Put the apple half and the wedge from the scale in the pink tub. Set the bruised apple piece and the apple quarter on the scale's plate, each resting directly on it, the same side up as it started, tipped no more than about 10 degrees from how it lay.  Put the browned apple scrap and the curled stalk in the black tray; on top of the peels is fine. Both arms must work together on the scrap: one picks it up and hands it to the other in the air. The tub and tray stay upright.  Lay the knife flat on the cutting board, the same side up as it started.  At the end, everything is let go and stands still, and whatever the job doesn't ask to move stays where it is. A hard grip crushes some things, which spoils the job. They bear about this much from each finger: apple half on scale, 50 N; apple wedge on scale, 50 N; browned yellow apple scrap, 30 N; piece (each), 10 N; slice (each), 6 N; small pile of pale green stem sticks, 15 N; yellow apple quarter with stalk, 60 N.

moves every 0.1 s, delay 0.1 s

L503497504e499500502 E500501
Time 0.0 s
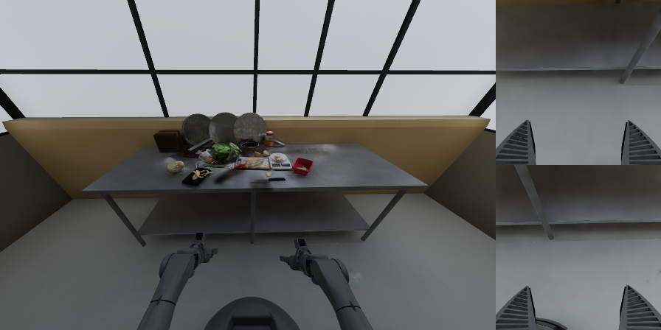C534 R561718346499588547600501500119e550609231 L440712354495585552600504502119e435610234 E500533

L510491515502502499500e498500507
L522480531505504497500e496500514
L534468545508506496500e493500522
L545456557510508496500e491499531
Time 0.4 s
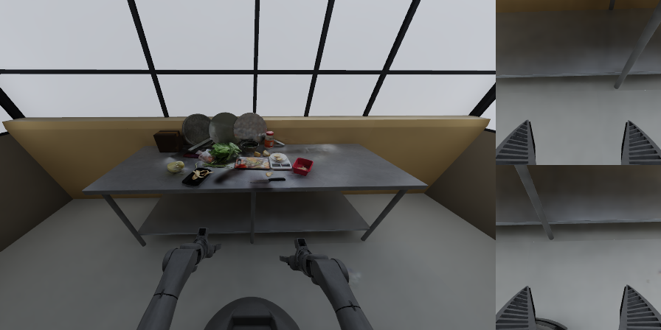C534 R561718346499588547600501500119e550609231 L446708361500583555600502498119e434610239 E500533

L551445565511510496500e489497539
L558435568512512496500e487493546
L564428565512514496500e485489550
L568423558512515497500e484485554
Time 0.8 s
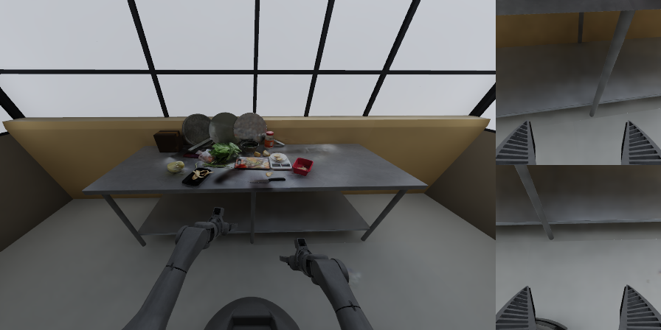C534 R561718346499588547600501500119e550609231 L471687384515574565598496482119e430608253 E500533

L568422550512516498500e483479556
L566424539511518500500e482473557
L560429528509518502500e481467558
L552438517507518504500e481461556
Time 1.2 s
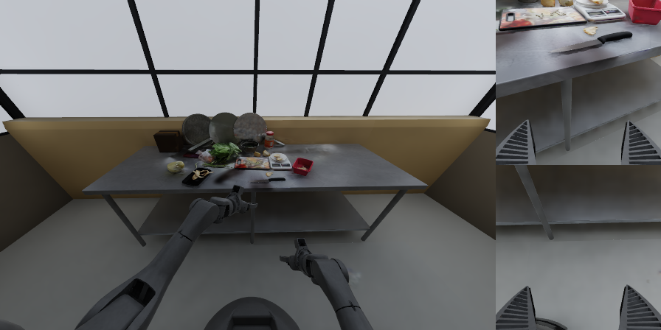C534 R561718346499588547600501500119e550609231 L502659399534565568591496458119e424599274 E500533

L539448508506517507500e480455553
L524460501504515509500e480449549
L507471497502513511500e479444544
L488481496500510513500e479441538
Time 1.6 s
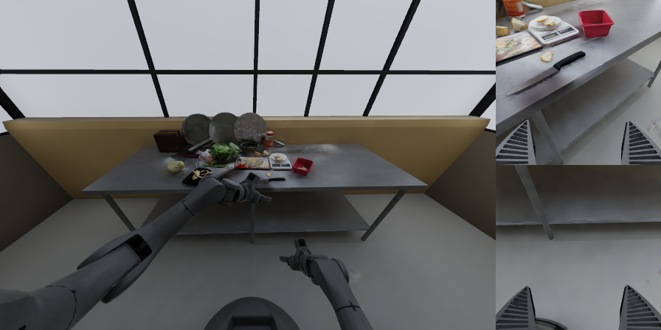C534 R561718346499588547600501500119e550609231 L519644397545566560577505437119e417582294 E500533

L470488496498507515500e479438531
L453492496496504515500e479436524
L438493496495501515500e477436515
L425492496494497515500e477437508
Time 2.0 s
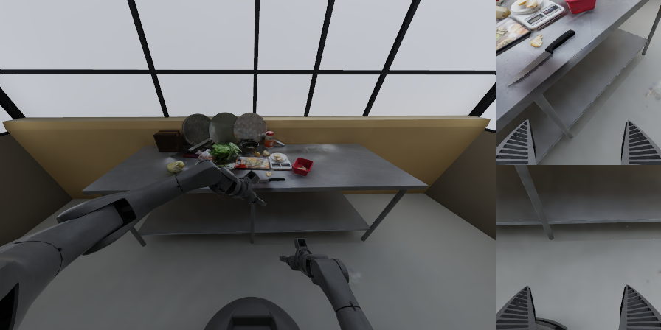C534 R561718346499588547600501500119e550609231 L509644390537578550568514428119e409559305 E500533

L418490494493494514500e478439501
L415486492493491512500e478442494
L415483489493489510500e478447488
L418480484492487508500e479451484
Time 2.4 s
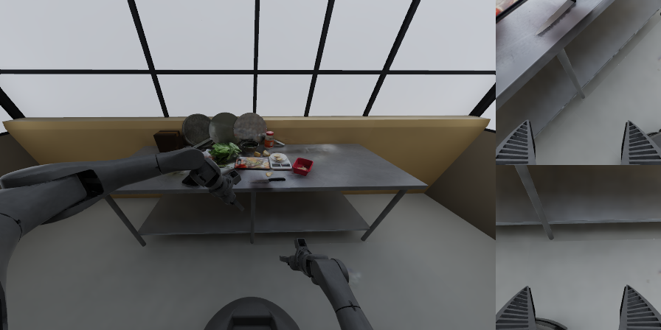C534 R561718346499588547600501500119e550609231 L478645383518589541571517432119e401537306 E500533

L425478480492486506500e480456480
L434476477492486504500e481462477
L444476475493486501500e482468475
L454478473493486500500e483473474
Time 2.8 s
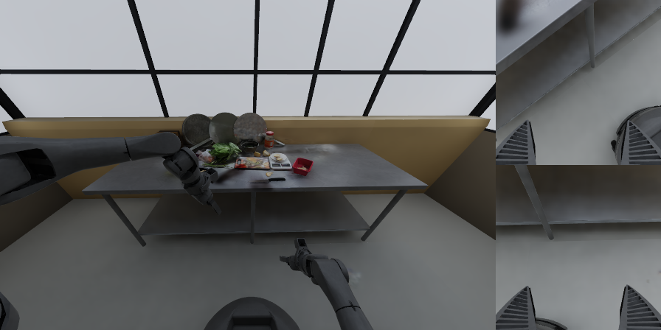C534 R561718346499588547600501500119e550609231 L450640371505596529582513444119e393522299 E500533

L465479473494487498500e486478476
L474482475494489497500e487482477
L481483478495490496500e489486479
L487486481496491497500e491490482
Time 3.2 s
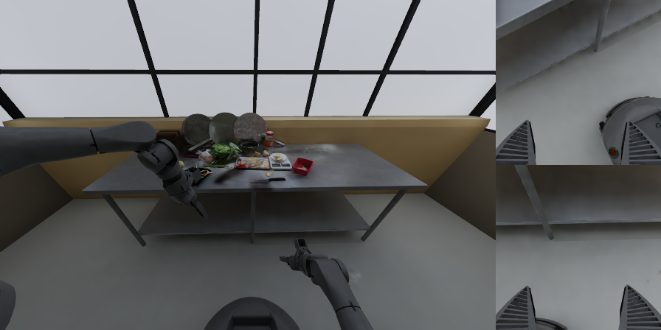C534 R561718346499588547600501500119e550609231 L437634359504598519590505457119e388514290 E500533

L492488485497493497500e493493485
L496491489498496498500e495495489
L497494493499498498500e497497493
L499497497e499499497
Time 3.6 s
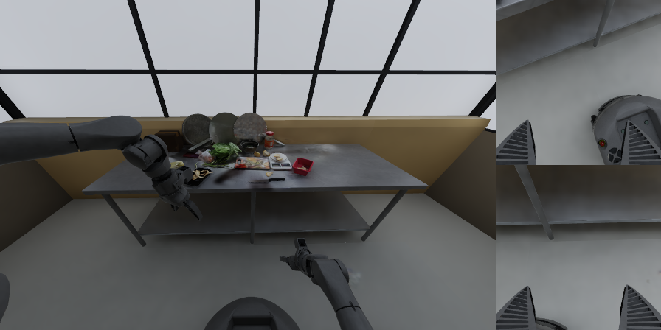C534 R561718346499588547600501500119e550609231 L433631353505599515594500465119e385511285 E500533

hold
hold
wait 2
R497498504e500500501
R488492514502498501500e501501505
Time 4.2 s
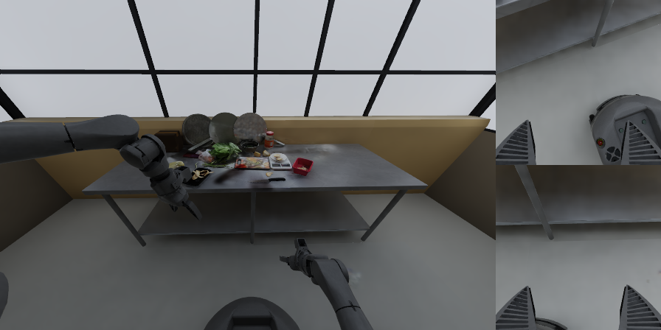C534 R561718346499588547600501500119e550609232 L433630352506599515594499465119e385511284 E500533

R475482530505495503500e503502511
R463471546507492504500e505502518
R451460558509489504500e507503526
R441450565511487505500e508502531
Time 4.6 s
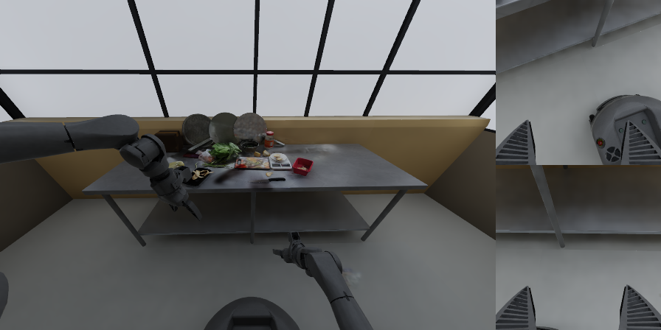C534 R549712356492585551600504508119e551610236 L433630352506599515594499465119e385511284 E500533

R433442567512485505500e510501536
R427435566513482504500e512500541
R424429561513480503500e514497546
R424427553513479502500e516494550
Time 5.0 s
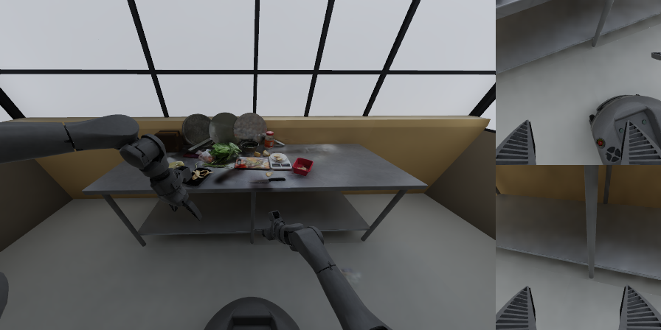C534 R519691378473576559594509532119e555610249 L433630352506599515594499465119e385511284 E500533

R426429543512478500500e518490552
R432434532511477498500e520486555
R442440523510477495500e523481556
R456450515509478492500e525476557
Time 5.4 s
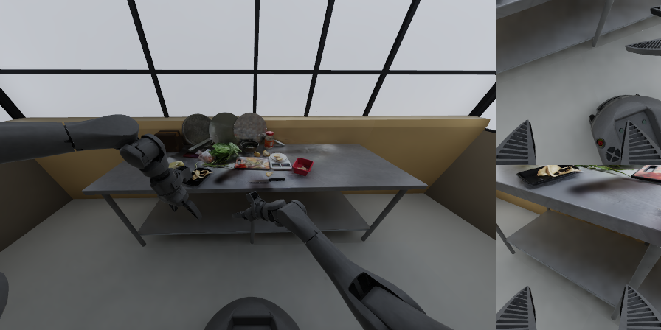C534 R487667389453568557579503561119e562606267 L433630352506599515594499465119e385511284 E500533

R472461510507479490500e528470556
R491473508506481487500e530465554
R512483509504484485500e532459551
R533490512502488483500e534453548
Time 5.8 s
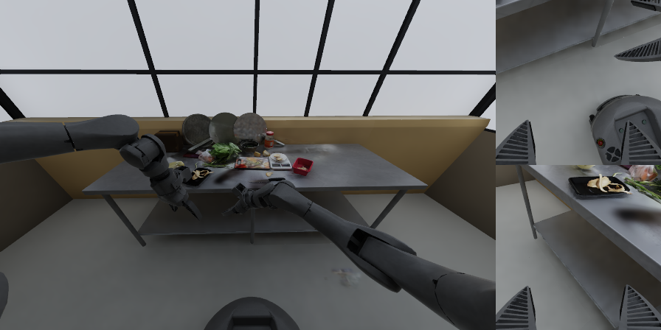C534 R475658387448572545556490582119e573595287 L433630352506599515594499465119e385511284 E500533

R554493518501491482500e535448543
R573493523501495481500e537444537
R589490526499499481500e538440530
R602484528498503482500e537438523
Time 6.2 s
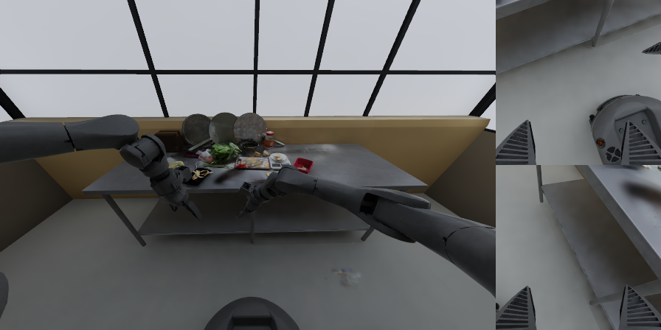C534 R496661387462585536541481589119e586577302 L433630352506599515594499465119e385511284 E500533

R612477528498507483500e538437515
R617471523497511485500e538437507
R617463518497514488500e536439499
R615458512497516491500e535442491
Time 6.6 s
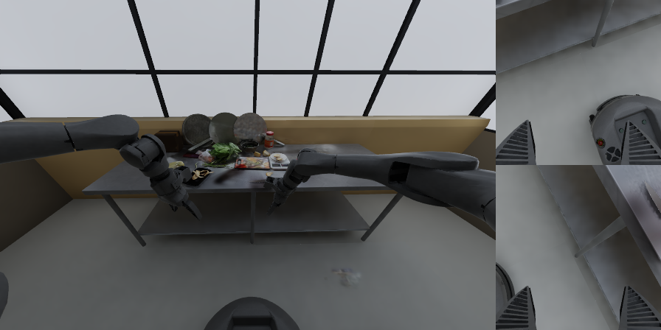C534 R539659391486594531545478587119e600555306 L433630352506599515594499465119e385511284 E500533

R609457504497518493500e533446485
R599455498498519496500e530451481
R587456491498519499500e528456476
R575458486498519501500e525462473
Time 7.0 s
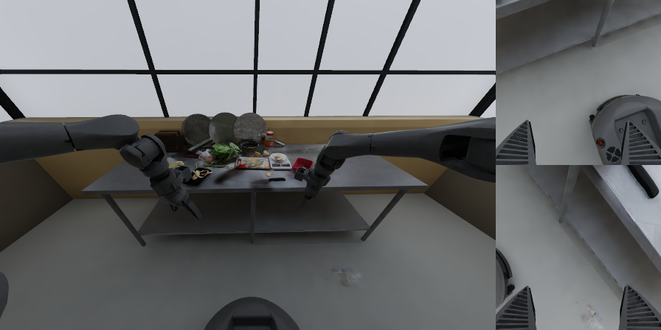C534 R581647386501597525563480575119e613536300 L433630352506599515594499465119e385511284 E500533

R563462483499519503500e522468472
R551467480499518505500e520474471
R541471480499517506500e517479472
R530474481500515507500e514483473
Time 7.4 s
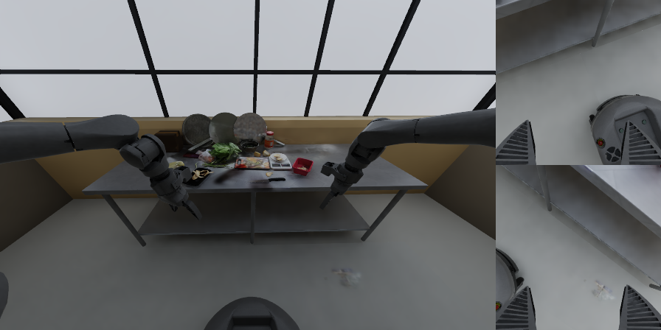C534 R605637376503598519580487558119e621525290 L433630352506599515594499465119e385511284 E500533

R521479483500513507500e512487475
R513482486501511507500e510491478
R509486488501509507500e508494481
R506488491501507506500e506496485
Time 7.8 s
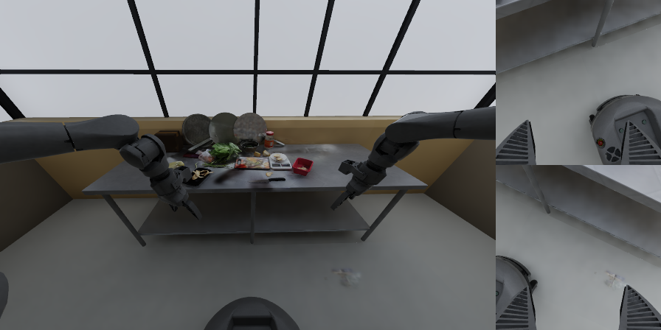C534 R614632367497599517590495543119e626520281 L433630352506599515594499465119e385511284 E500533

R501490496501505505500e504497490
R500492499501503503500e502498495
R499495501e500499498
R499497502
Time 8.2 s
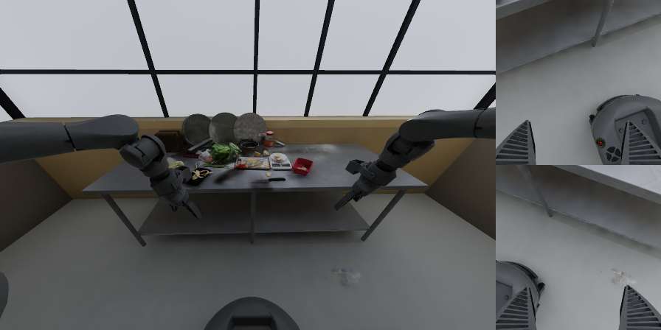C534 R615630365493598517593500538119e627519277 L433630352506599515594499465119e385511284 E500533

R499497501
R499497501
R499498501
hold
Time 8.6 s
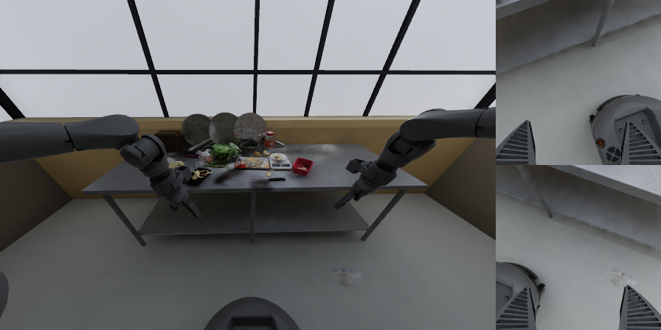C534 R615630365493598518593500537119e627519277 L433630352506599515594499465119e385511284 E500533

B505501499
B510502499
B514503500
B518505500
B521506500
B522506500
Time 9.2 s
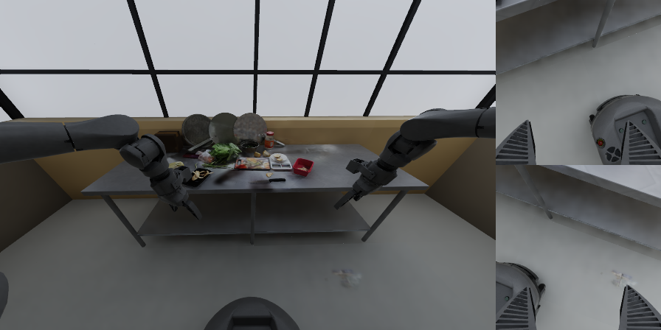C533 R615631365493598518593500537119e628521277 L433632352506599515594499465119e385513284 E500533

B522506500
B523506500
B522506500
B522506500
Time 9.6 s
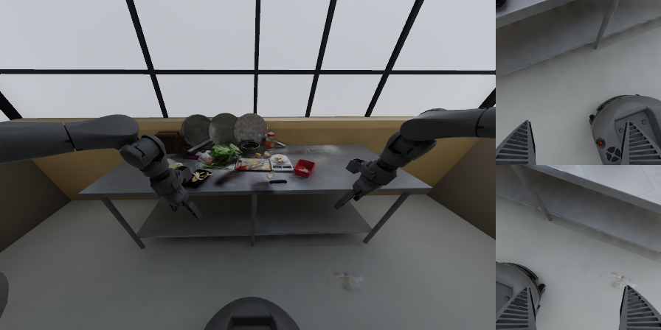C533 R619626365493598518592500538119e632516277 L437627351506599515594499466119e390507283 E500533

B522507500
B522507500
B522507500
B523506500
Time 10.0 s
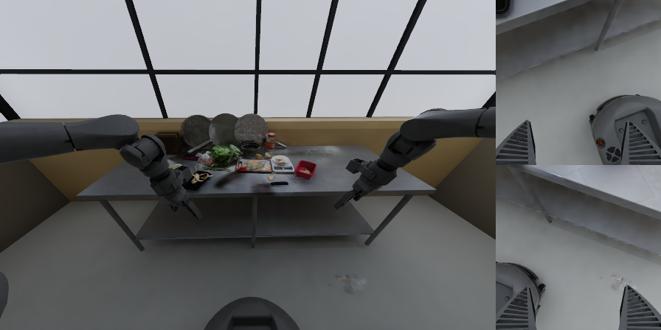C532 R616631364493598518593500538119e629521276 L435631351506599515594499465119e387512283 E500533

B523506500
B523506500
B523506500
B522506500
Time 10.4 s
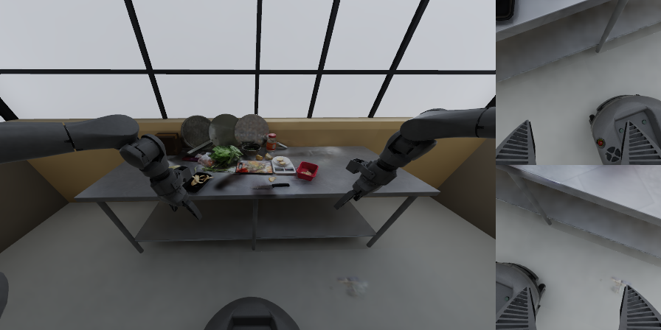C533 R617628364493598518593500538119e630518276 L435628351506599515594499466119e387509282 E500533

B522507500
B522507500
B522507500
B522506500
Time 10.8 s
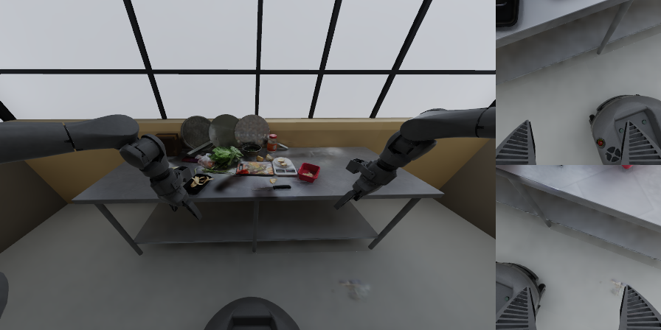C532 R616628367492598518592500539119e630518279 L435629351506599515594499466119e387509283 E500533

B522506500
B522506500
B523506500
B523506500
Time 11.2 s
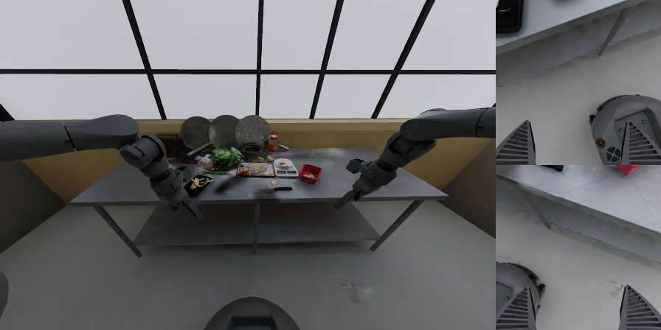C533 R618628364493598518592500538119e631518276 L437628350506599515594499466119e389509281 E500533

B523507500
B523507500
B522507500
B522506500
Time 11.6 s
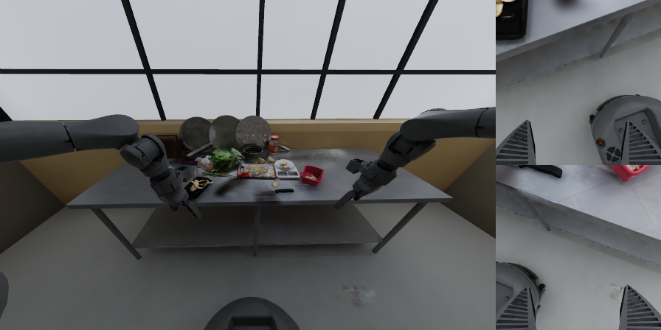C534 R615629361493598518593500538119e628519273 L434630348506599515594499465119e386511279 E500533

B522506500
B522506500
B522506500
B522506500
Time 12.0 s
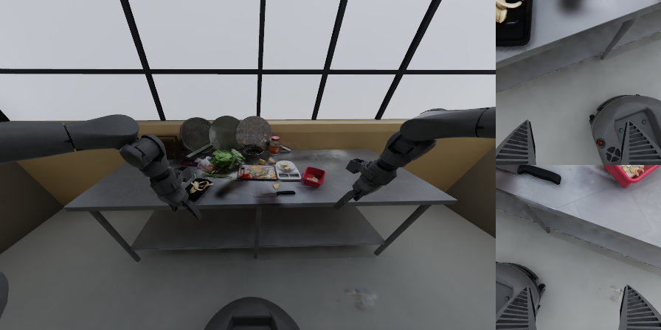C533 R616629365492598518592500539119e630518278 L435629350506599515594499466119e388510281 E500533

B522506500
B522507500
B523507500
B523507500
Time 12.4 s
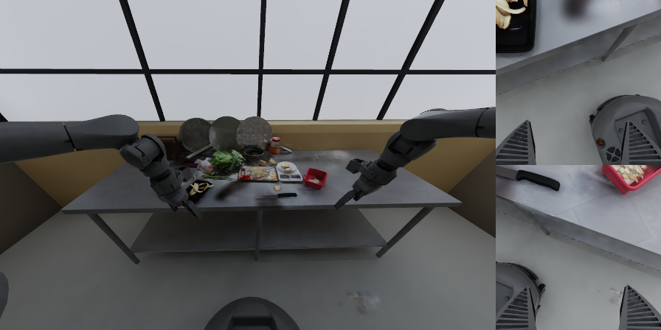C533 R614629362493598518593500537119e627518274 L433629350506599515594499465119e384510282 E500533

B523506500
B523506500
B522506500
B522506500
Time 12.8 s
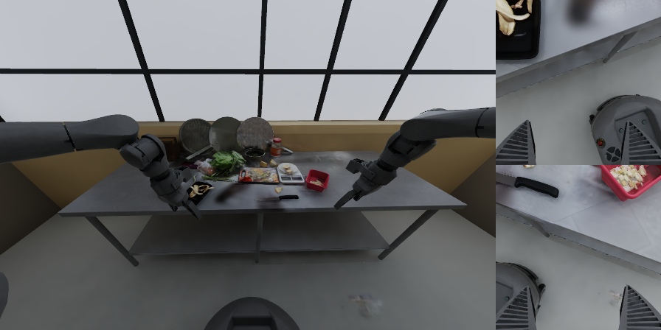C533 R614627365493598518592500538119e628517277 L433628351506599515594499466119e385509282 E500533

B522506500
B522506500
B522507500
B522507500
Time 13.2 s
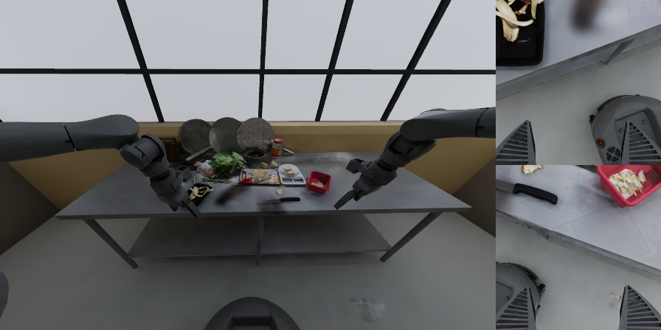C533 R616626367492598518592500539119e630516279 L435627352506599515594499466119e387507283 E500533

B522507500
B522506500
B523506500
B523506500
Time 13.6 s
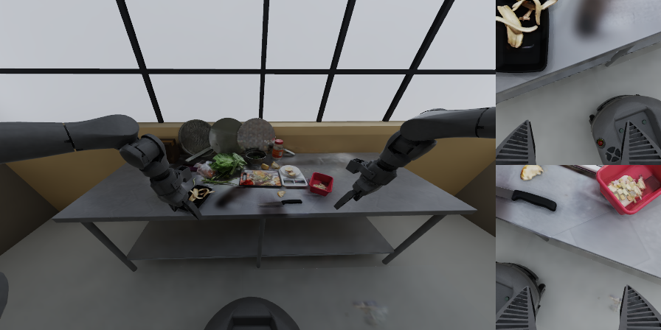C532 R620624365492598518592500539119e634513277 L439624349506599515594499467119e392505281 E500533

B523506500
B523507500
B522507500
B522507500
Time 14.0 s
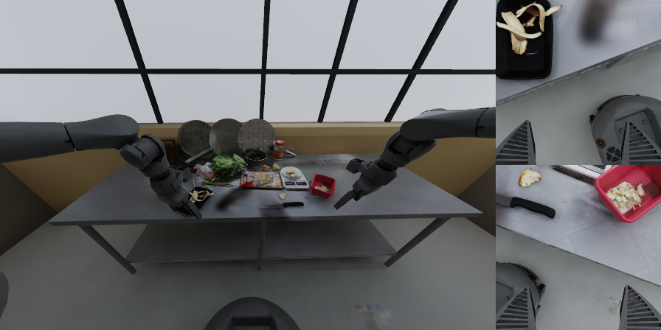C533 R617632358493598518593500537119e629521270 L435632346506599515594499465119e387513278 E500533

B522506500
B522506500
B522506500
B522506500
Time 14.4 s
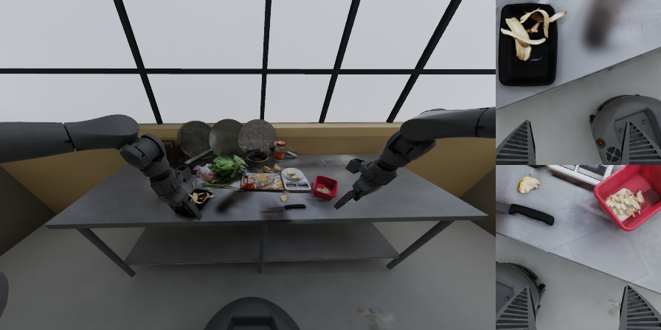C533 R615630367493598518592500538119e629519279 L434630353506599515594499466119e386511285 E500533

B522506500
B522506500
B522506500
B523507500
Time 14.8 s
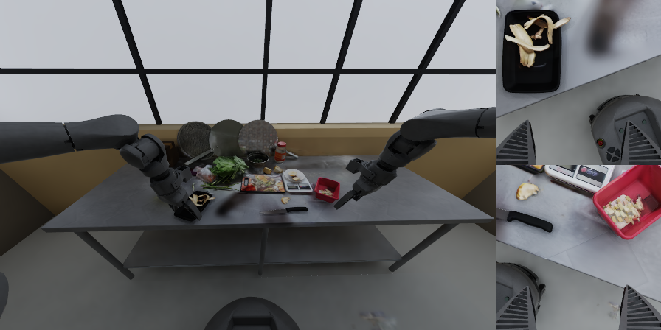C533 R616628363493598518593500538119e629518275 L435628349506599515594499465119e387509281 E500533

B523507500
B523507499
B523506500
B522506500
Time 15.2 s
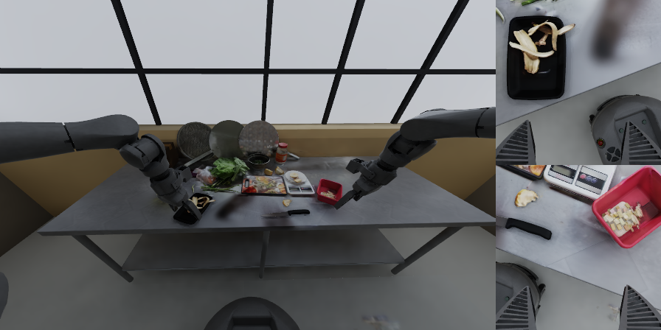C533 R615628364493598518593500538119e628518276 L434629351506599515594499466119e386509282 E500533

B522506500
B522506500
B522506500
B522507500
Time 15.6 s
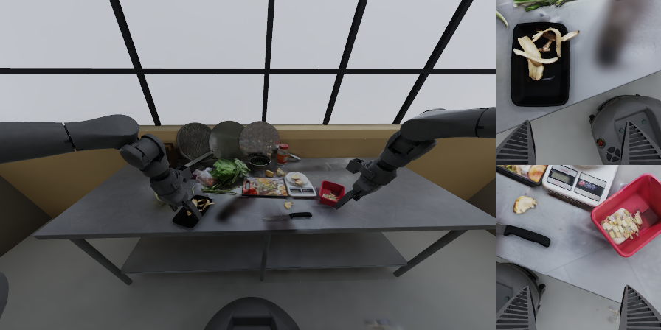C533 R617631366493598518593500538119e630521278 L435631353506599515594499465119e387512284 E500533

B522507500
B522507500
B523506500
B523506500
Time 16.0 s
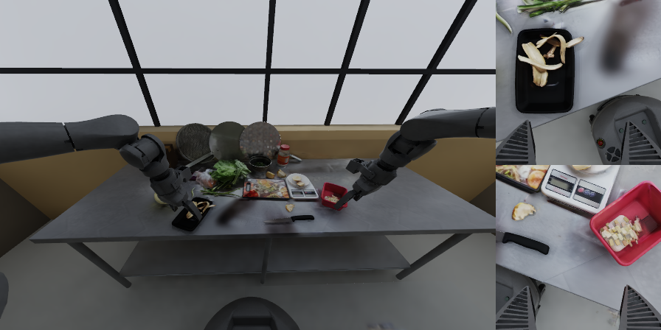C533 R615628363493598518592500538119e628518275 L434628349506599515594499466119e386509281 E500533

B523506500
B523506500
B522506500
B522506500
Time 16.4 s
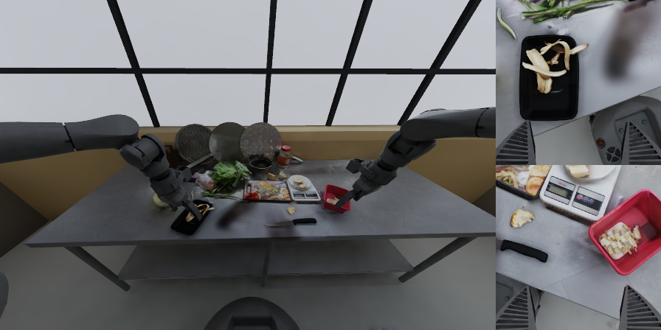C532 R616626363493598518593500537119e628516275 L434627351506599515594499465119e386507282 E500533

B522507500
B522507500
B522507500
B522506500
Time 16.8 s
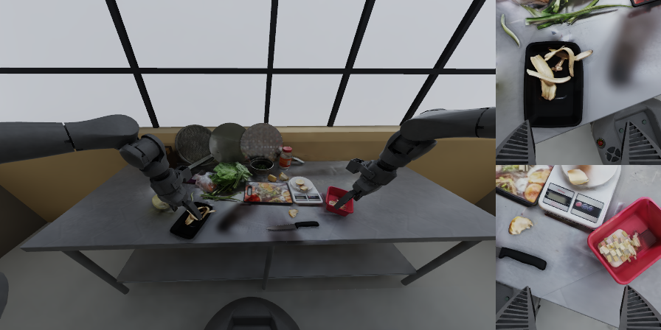C533 R613631365492598518592500539119e627521277 L432632350506599515594499466119e385513281 E500533

B522506500
B522506500
B522506500
B523506500
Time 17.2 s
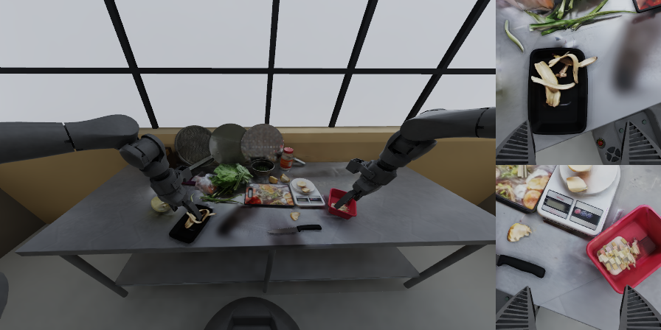C533 R616630362493598518593500538119e629520274 L435630348506599515594499465119e387511280 E500533

B523506500
B523507500
B522507500
B522507500
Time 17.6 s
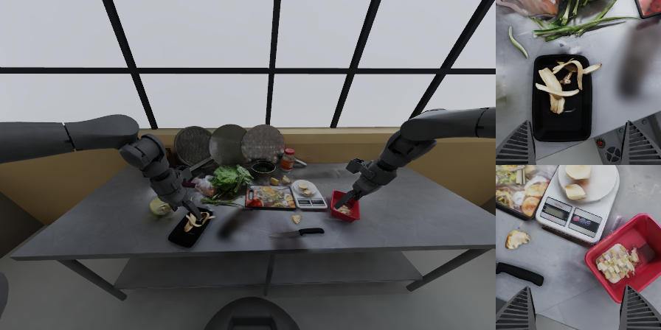C533 R615628365492598518592500539119e629518277 L434628350506599515594499466119e387509282 E500533

B522506500
B522506500
B522506500
B522506500
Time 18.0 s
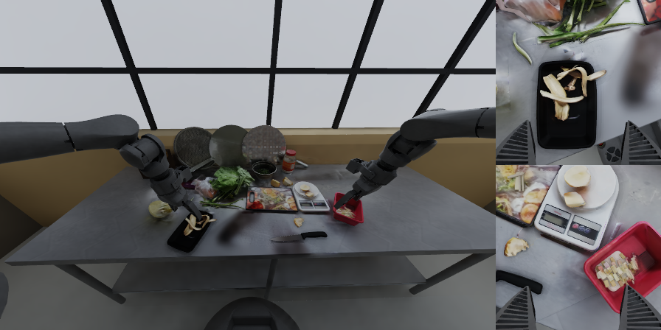C533 R614628365492598518592500539119e628518277 L433628350506599515594499466119e386509281 E500533

B522506500
B523507499
B523507499
B523507500
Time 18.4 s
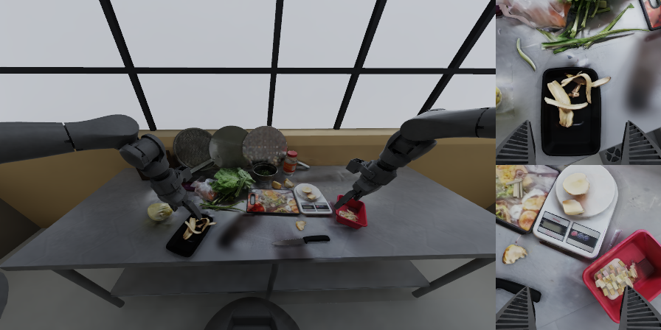C532 R613627364493598518593500538119e626517276 L432628350506599515594499465119e383509282 E500533

B523507500
B522506500
B522506500
B517505500
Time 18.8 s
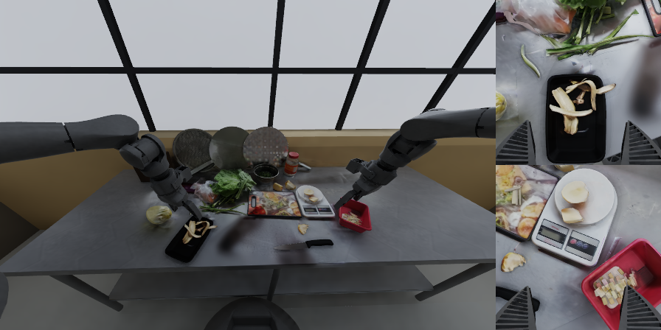C532 R613626362493598518593500537119e625515274 L431626351506599515593499464119e382507283 E500533

B512504500
B508503500
B505502500
hold
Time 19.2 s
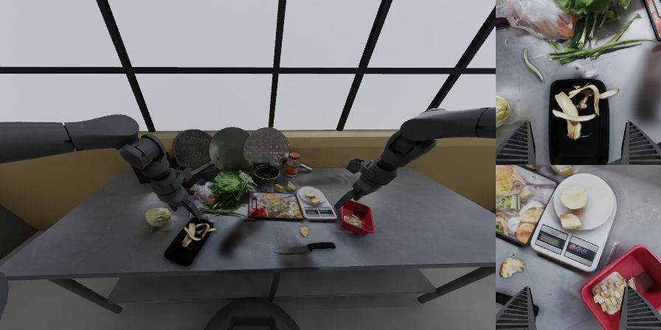C533 R615630361493598518593500538119e628520273 L434631348506599515594499466119e386511279 E500533

hold
hold
R497503505500500500460
R495506509501499500460
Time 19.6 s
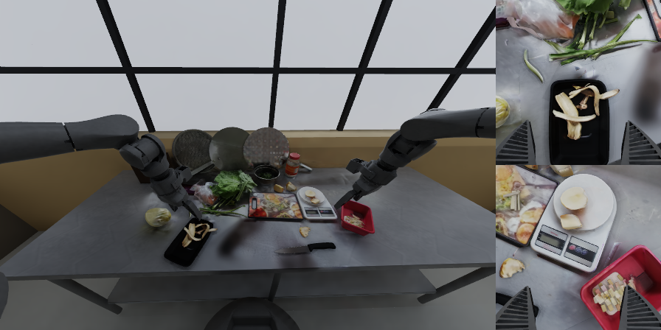C533 R616631364492598518592500538110e630521276 L435632348506599515594499466119e387513280 E500533

R490517519503497501472
R486527526503495502500
R481534533504494502500
R479539537504493502500
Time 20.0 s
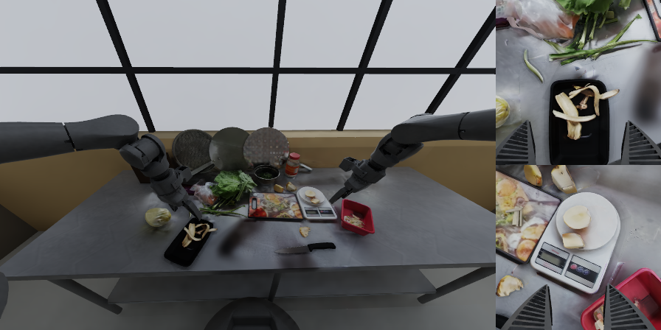C533 R611635375489596524591500542073e628523281 L435632348506599515594499466119e387513280 E500533

R479539533503493502500
R481538528503494502500
R487530517502496501500
R491523507500497500500
